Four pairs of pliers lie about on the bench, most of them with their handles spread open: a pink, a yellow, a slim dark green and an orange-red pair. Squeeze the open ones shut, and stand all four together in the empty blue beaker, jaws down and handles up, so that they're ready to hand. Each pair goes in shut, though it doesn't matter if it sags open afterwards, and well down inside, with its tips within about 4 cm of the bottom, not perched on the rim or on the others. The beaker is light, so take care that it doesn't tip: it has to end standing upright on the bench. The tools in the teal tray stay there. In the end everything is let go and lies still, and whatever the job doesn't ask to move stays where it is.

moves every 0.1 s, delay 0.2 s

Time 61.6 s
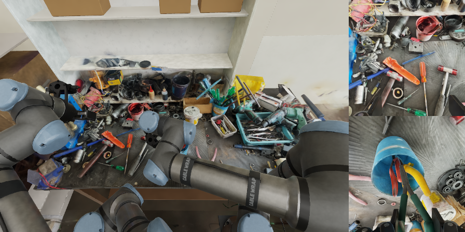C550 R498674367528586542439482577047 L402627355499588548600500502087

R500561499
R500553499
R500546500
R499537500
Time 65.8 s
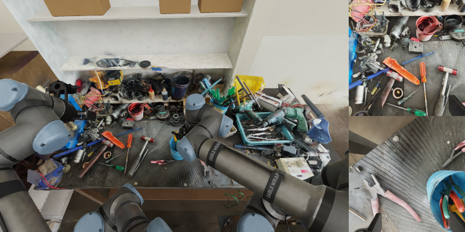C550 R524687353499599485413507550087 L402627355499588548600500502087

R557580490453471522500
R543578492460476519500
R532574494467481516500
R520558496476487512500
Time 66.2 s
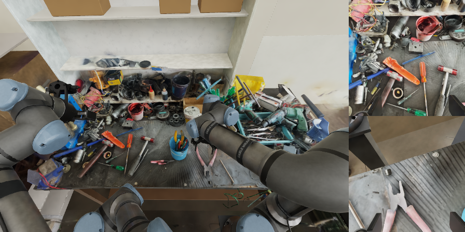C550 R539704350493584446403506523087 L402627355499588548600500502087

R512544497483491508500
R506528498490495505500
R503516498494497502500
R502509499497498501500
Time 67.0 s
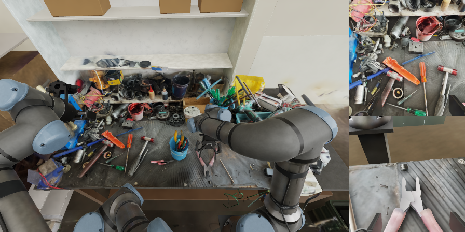C550 R544720350493570429400500510088 L402627355499588548600500502087

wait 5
R500503495
R500507490
R500517488502500500500
R500526488
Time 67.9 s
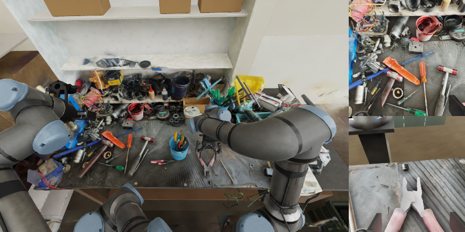C550 R545720349493569428400500509088 L402627355499588548600500502087

R500525491
R500523494
R500517496
R500511498
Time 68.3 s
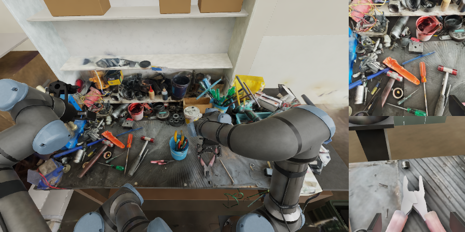C550 R545726346493570429400500509088 L402627355499588548600500502087

R499506499
R499502499
R499500500500499500493
R500497502500499500493
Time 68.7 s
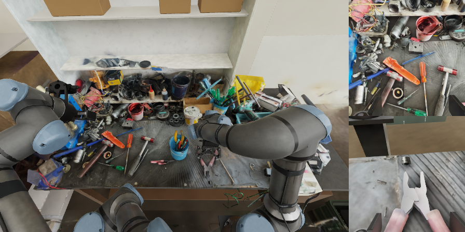C550 R545728346493571430400500509088 L402627355499588548600500502087

R500496503500499500482
R501495504500499500482
R500494505500500500474
R500495505500500500477
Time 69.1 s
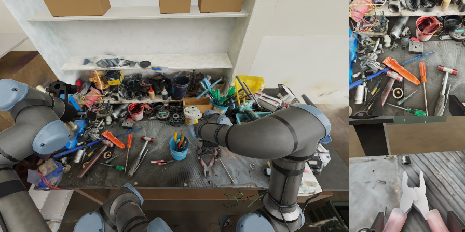C550 R545728346494571429400500509080 L402627355499588548600500502087

R500495504500500500476
R500496504500500500480
R501497504501500500515
R501499504502500500519
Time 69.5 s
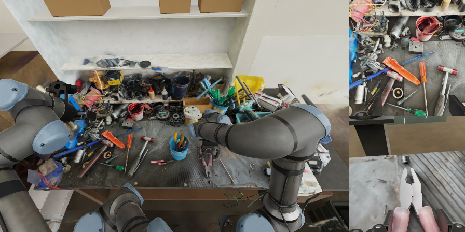C550 R545727347494571429400500509057 L402627355499588548600500502087

R502500510503500500525
R503502517504500500525
R503501520504500499514
R503501523504500499500
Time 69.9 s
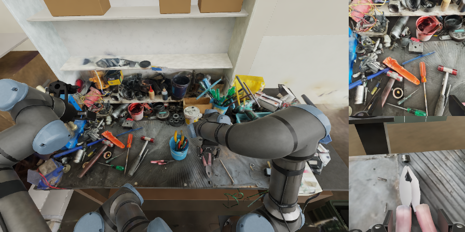C550 R545728348494572430400500509076 L402627355499588548600500502087

R502499519503500499490
R502497514502500500490
R501496509502500500460
R501496505501500500460
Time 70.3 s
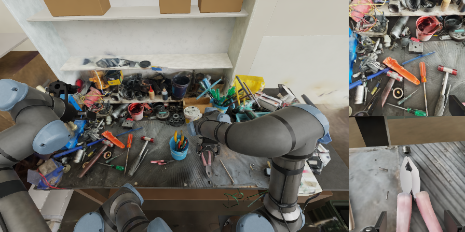C550 R545728353494574433400500509076 L402627355499588548600500502087

R500496503501500500460
R500496502500500500460
R500496502500500500460
R500496501500500500460
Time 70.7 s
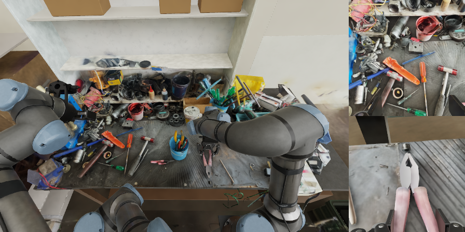C550 R545728354494574433400500509057 L402627355499588548600500502087

R500497501500500500460
R500498501
hold
hold
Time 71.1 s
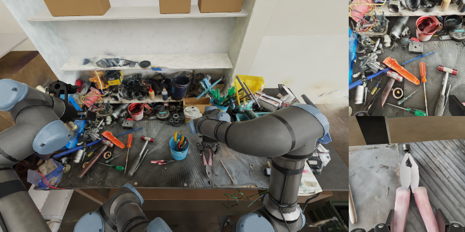C550 R545727354494574433400500509057 L402627355499588548600500502087

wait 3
R500492499
R500483499
R498463498
R497446497
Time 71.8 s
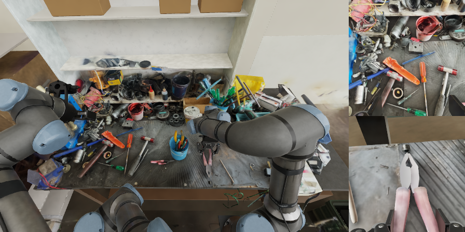C550 R545726354494574433400500509057 L402627355499588548600500502087

R496444497
R496447497
R497462497
R498476498
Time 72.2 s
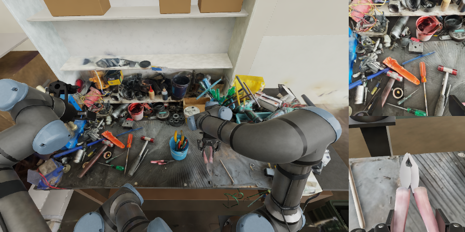C550 R545714354494574433400500509057 L402627355499588548600500502087

R499487499
R499493499
R499497499
hold
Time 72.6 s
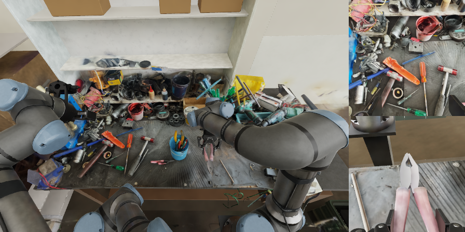C550 R545709354494574433400500509057 L402627355499588548600500502087

hold
hold
hold
hold
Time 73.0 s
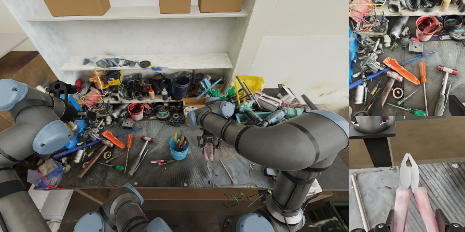C550 R544708353494574433400500509057 L402627355499588548600500502087

R498497500504500500490
R495492500507499501490
R488480499517498501490
R481468499525497502490
R471454500536495503490
R463442500545494503490
R456434502551493504490
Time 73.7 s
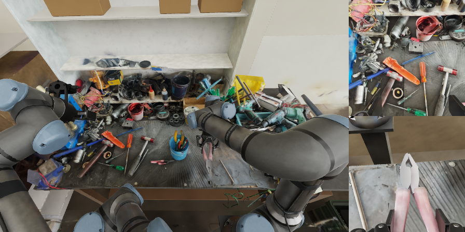C550 R541703353494583445400498507057 L402627355499588548600500502087

R451429503556493504490
R447427505558492505490
R445426507559492505490
R442427510559492506490
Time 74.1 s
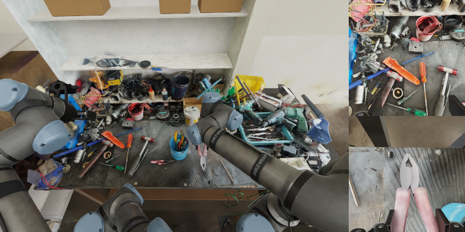C550 R530687354494599485400494498057 L402627355499588548600500502087

R440428513559492506490
R441438517554493506490
R444447520549494506490
R455464520539495505490
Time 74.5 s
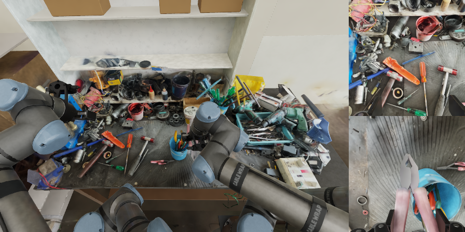C550 R516670356489594532401493487057 L402627355499588548600500502087

R465479519530496504490
R478489514520498503490
R487495509512499502490
R494499505506500501490
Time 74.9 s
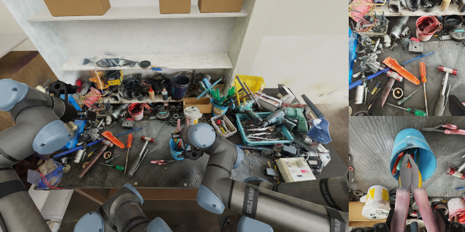C550 R506662361483579559402494480057 L402627355499588548600500502087

R497500503503500500490
hold
hold
hold
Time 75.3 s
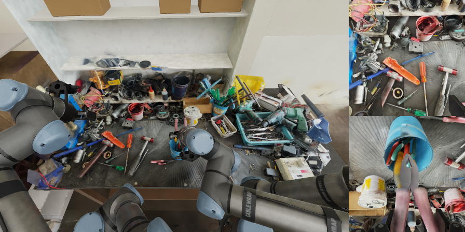C550 R504662362482575563402494480057 L402627355499588548600500502087

hold
hold
hold
R500506499
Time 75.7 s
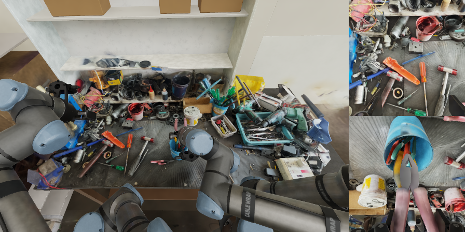C550 R504662362483575564402495480057 L402627355499588548600500502087

R500512499
R500527499499501499490
R499541499
R499554500499502498490
R499563500
R500565500
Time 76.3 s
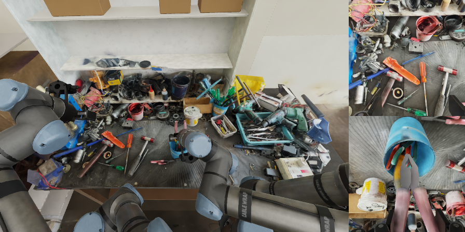C550 R504669362484576563402495480057 L402627355499588548600500502087

R500564500
R501556499
R501548499
R501538499
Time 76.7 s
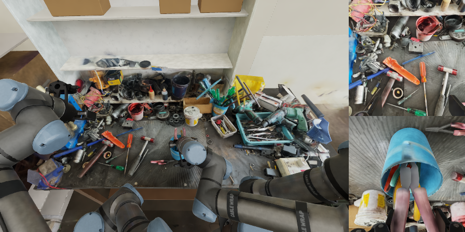C550 R503685362485576563402496481057 L402627355499588548600500502087

R500532500
R500524500
R500518500
R500511500
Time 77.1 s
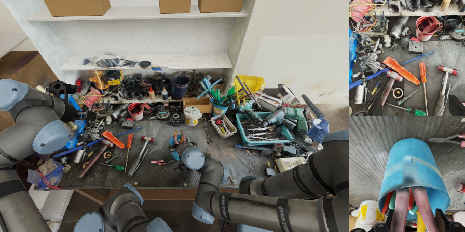C550 R504694362485576563402496481057 L402627355499588548600500502087

R500506500
R500503500
hold
hold
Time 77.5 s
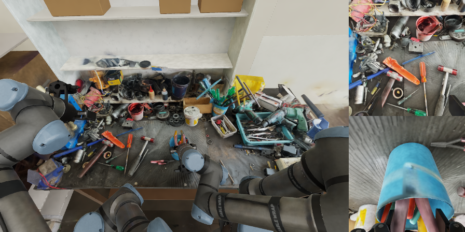C550 R504696362485576563402496481057 L402627355499588548600500502087

hold
hold
R500500500500500500514
R500500500500500500509
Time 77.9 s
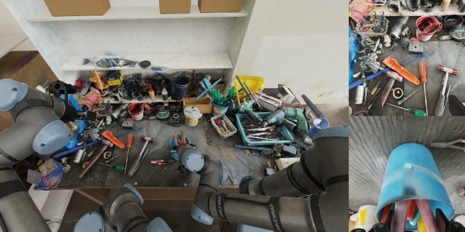C550 R504696362485576563402496482057 L402627355499588548600500502087

R500500500500500500509
R500500500500500500509
R500500500500500500508
hold
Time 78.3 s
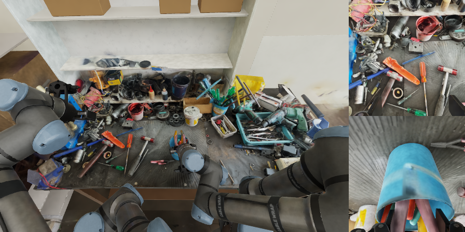C550 R504696362485576563402496482068 L402627355499588548600500502087

hold
hold
hold
hold
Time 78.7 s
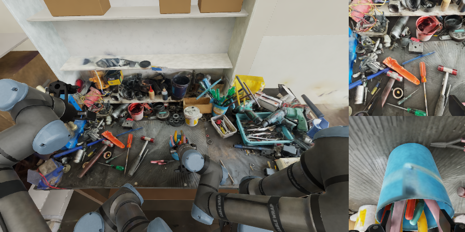C550 R504696362485576563402496482065 L402627355499588548600500502087

hold
hold
hold
R501496498
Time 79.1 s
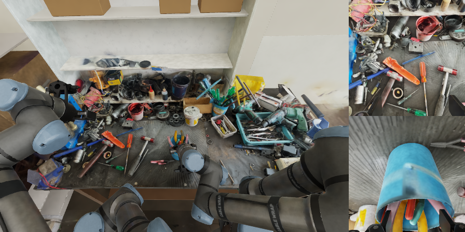C550 R504697362485576563402496482065 L402627355499588548600500502087

R501493496
R502479488500500500510
R502466481500500500510
R503449463500500501523
R503436448500500501523
R503437438500500501516
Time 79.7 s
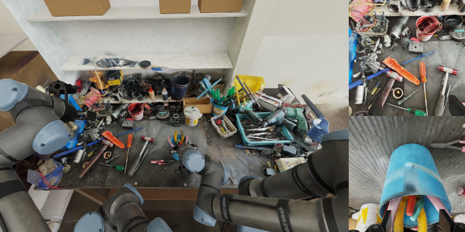C550 R504691358486576563402497482072 L402627355499588548600500502087

R503441432500500501513
R503455441
R502467451
R502479468
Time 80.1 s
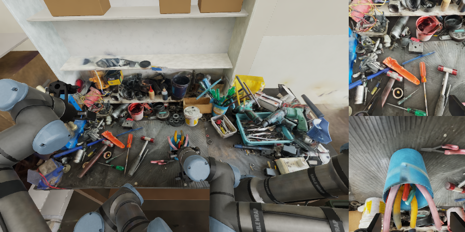C550 R505677343486577563402496482088 L402627355499588548600500502087

R501487480
R500492490
R500495495
R500497498
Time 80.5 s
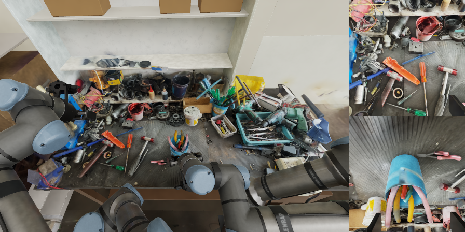C550 R505672336485576563402496482088 L402627355499588548600500502087

R499498499
hold
hold
hold
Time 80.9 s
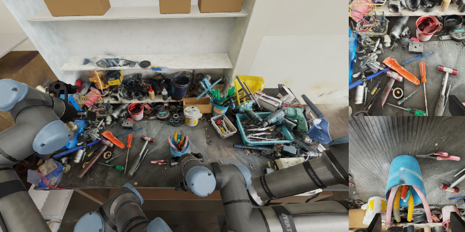C550 R505672335485576563402496482088 L402627355499588548600500502087

hold
hold
hold
hold
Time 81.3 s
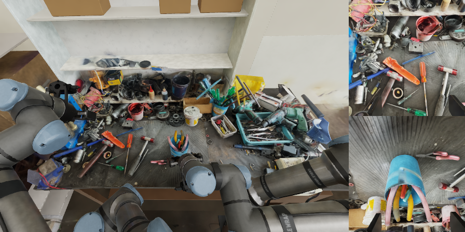C550 R505672335485576563402496482088 L402627355499588548600500502087

hold
hold
hold
hold
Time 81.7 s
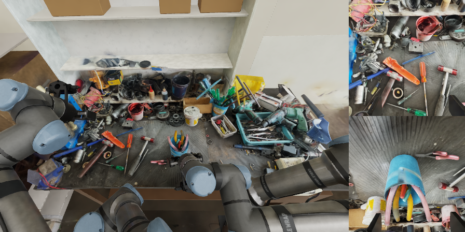C550 R505672335485576563402496482088 L402627355499588548600500502087

hold
hold
hold
hold
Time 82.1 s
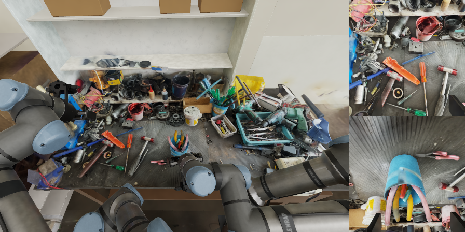C550 R505672335485576563402496482088 L402627355499588548600500502087

done
